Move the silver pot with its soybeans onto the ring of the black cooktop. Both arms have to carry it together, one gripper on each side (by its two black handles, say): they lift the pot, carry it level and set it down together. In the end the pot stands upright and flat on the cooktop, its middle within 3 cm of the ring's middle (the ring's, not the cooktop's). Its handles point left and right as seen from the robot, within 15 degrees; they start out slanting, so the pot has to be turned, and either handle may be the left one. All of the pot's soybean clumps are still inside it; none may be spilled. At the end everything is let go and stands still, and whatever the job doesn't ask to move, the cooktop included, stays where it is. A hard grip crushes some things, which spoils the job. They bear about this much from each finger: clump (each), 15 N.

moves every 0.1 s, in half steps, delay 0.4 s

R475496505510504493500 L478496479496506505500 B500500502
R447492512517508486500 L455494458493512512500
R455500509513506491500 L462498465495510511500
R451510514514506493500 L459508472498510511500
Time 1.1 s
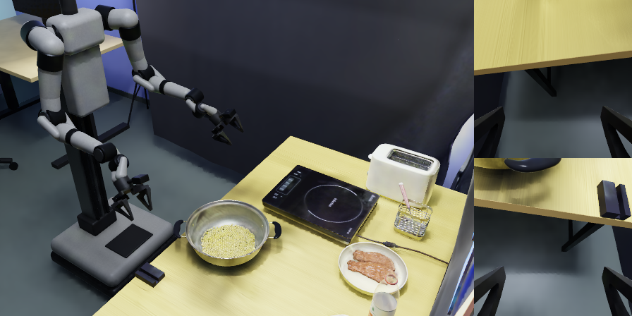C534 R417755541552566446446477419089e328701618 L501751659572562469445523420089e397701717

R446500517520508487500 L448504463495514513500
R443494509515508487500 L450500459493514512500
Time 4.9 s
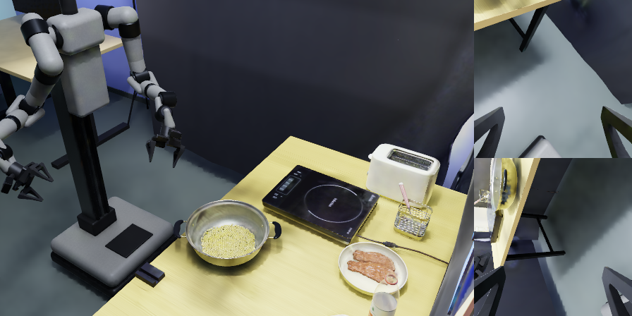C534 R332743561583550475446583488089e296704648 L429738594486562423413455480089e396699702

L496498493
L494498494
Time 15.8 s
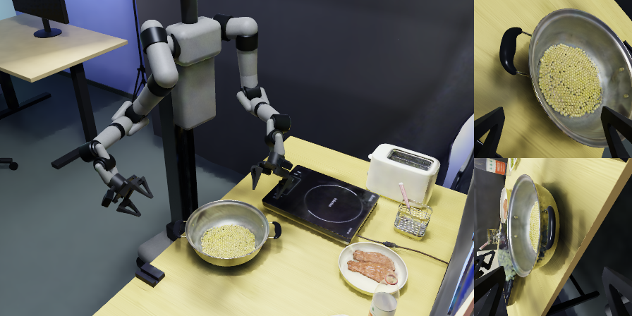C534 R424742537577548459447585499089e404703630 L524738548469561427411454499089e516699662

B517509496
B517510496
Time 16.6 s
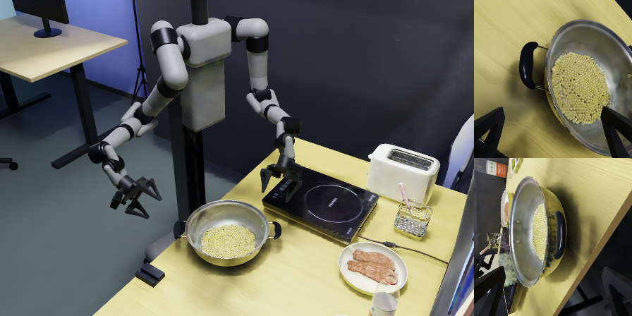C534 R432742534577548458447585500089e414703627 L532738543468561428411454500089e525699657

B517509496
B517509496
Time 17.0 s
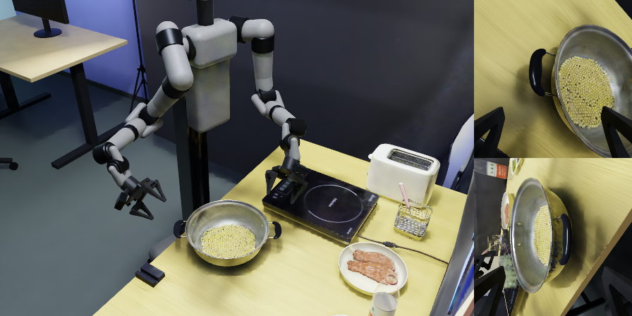C534 R435742533576548457447585500089e418703626 L536738541467561428411454501089e530699655

B518510496
B518510496
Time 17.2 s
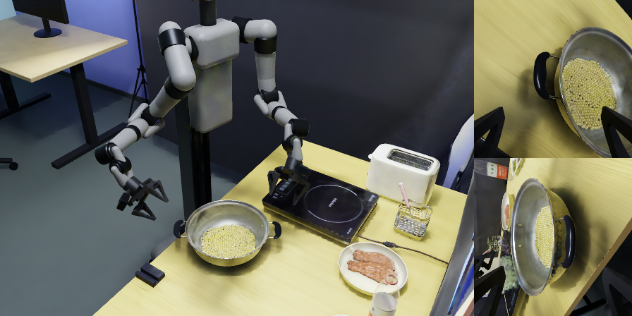C534 R437742532576548457447585501089e421703625 L538738540467561428411454502089e533699654

B518510496
B517510496
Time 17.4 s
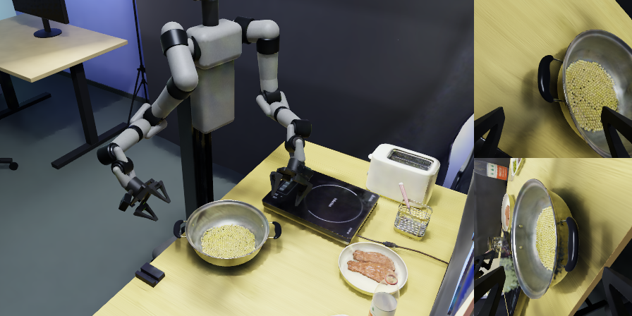C534 R439742531576548457447585501089e423703624 L539738539466561428411454502089e535699652

B513507497
B508505499
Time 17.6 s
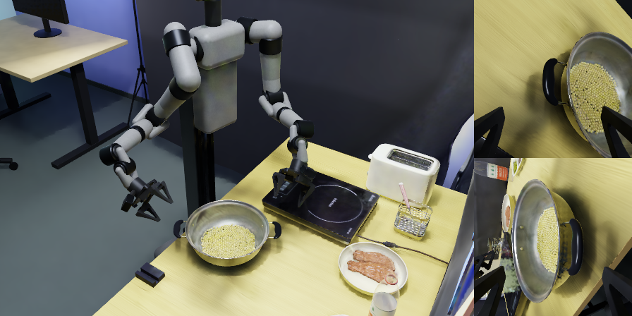C534 R441742530576548456447585501089e425703624 L541738538466561429411454502089e537699651

B504503499
hold
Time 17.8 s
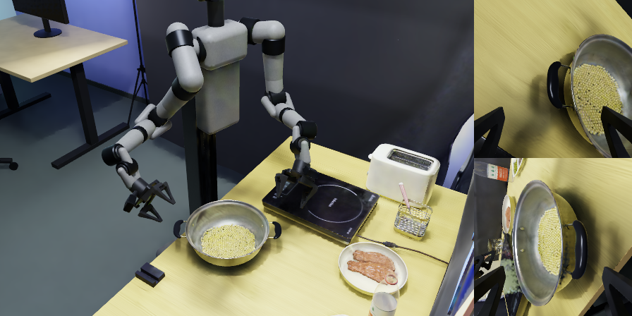C534 R443742529576548456447585501089e427703623 L543738536466561429411454503089e540699650

hold
hold
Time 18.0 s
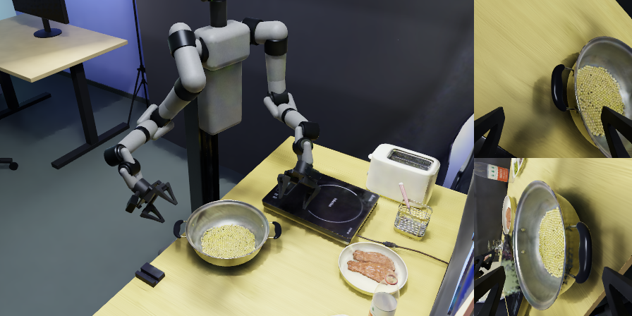C534 R445742529576548456447585501089e429703622 L545738535466561429411454503089e542699649

R489518506501500499460 L482520490499500501460
R482530511501500499460 L468534482499500501460
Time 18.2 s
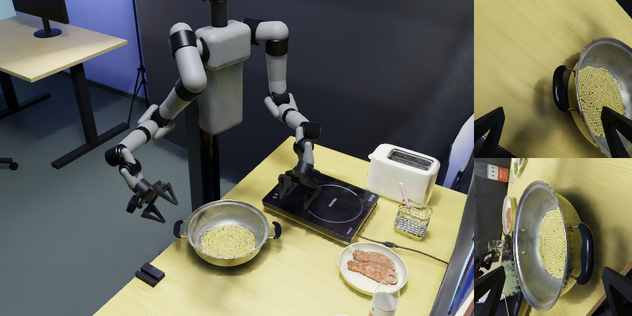C534 R445742529575548456447585501089e430703622 L546738535465561429411454503089e542699649

R478536515503500500469 L461536481500500500461
R486522509501500501490 L478520488500498500481
R497516500 L491514486
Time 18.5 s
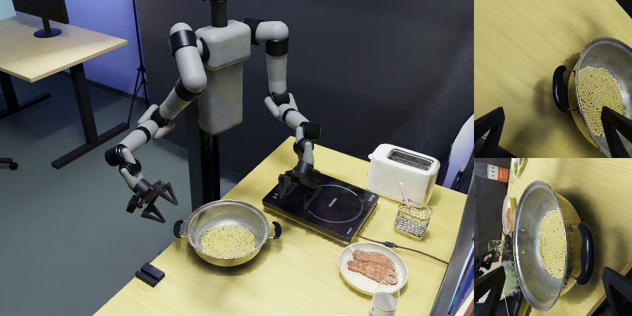C534 R445742529576548456447585501082e429703622 L545738535466561429412453503082e542699649

R503516497 L491516483
R503518500 L489520485
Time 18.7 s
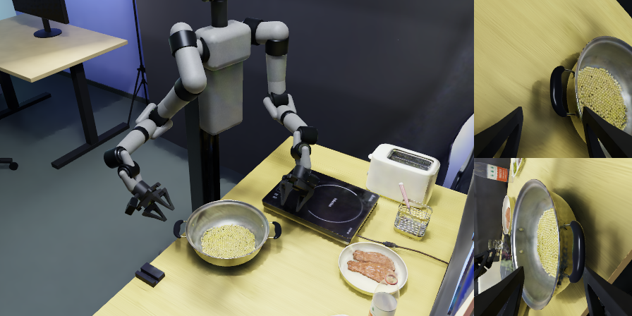C534 R443745530576548456448585502049e427702623 L542742533465561429412453504047e541699647

R501514499 L491514486
R501512499 L495510488
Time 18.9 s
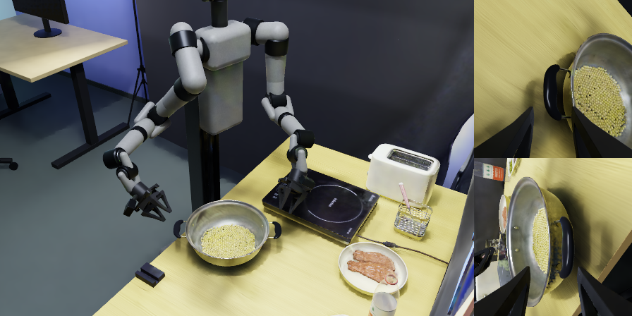C534 R442747531576548456447585502043e426702624 L539743532464560429412452504034e539699646

R501510499 L497508489
R501510499 L494510489
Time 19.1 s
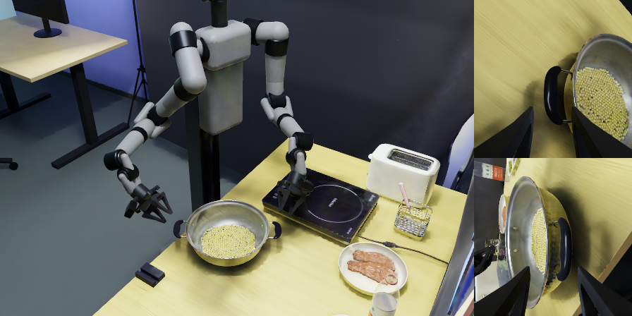C534 R442748530576548456447585502043e426702624 L538746531464560429412452503034e538699645

R501510499 L494510489
R501510499 L495508490
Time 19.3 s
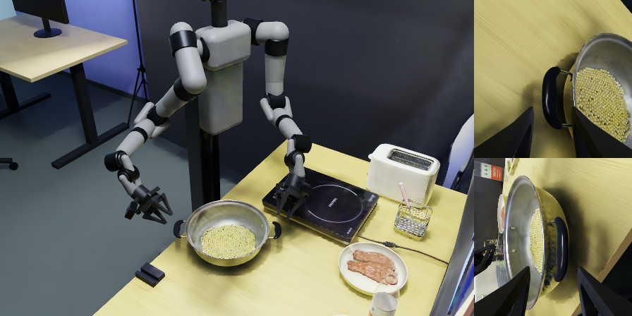C534 R443750530576548456447585502043e426702624 L537747529464560429412452503034e538699644

R500506500 L500502494
L501498496
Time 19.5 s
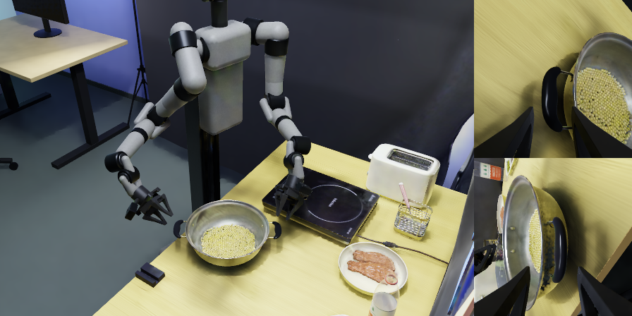C534 R443750530576548456447585502043e426702624 L536748529464560429412452503034e537699643

L503498497
L503498497
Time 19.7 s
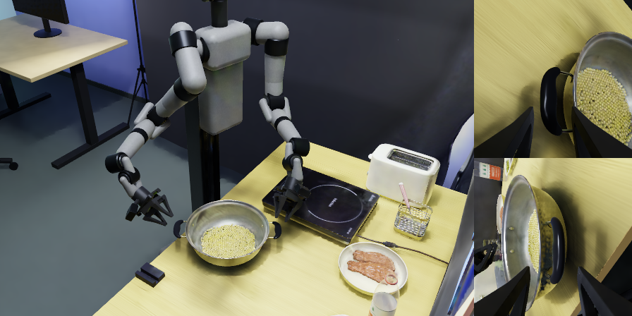C534 R443751530576548456447585502043e426702624 L535749528464560429412452503034e537699643

L503498497
L503498497
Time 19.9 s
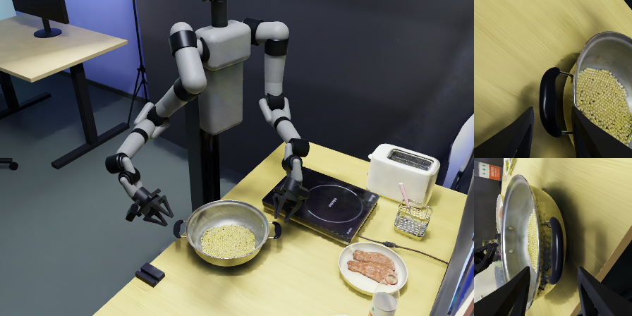C534 R443751530576548456447585502043e426702624 L535750528464560429412452503034e537699642

hold
hold
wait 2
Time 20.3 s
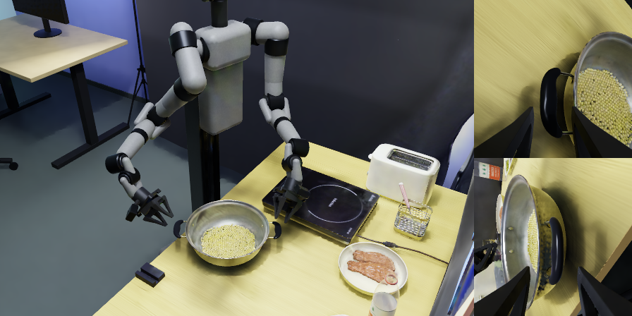C534 R443751530576548456447585502043e426702624 L535750528465561429412452503034e537699642

R514512491 L495514488
R525520485 L490524478
R526518483 L489524479
R520508481 L492516482
R516512485 L493512483
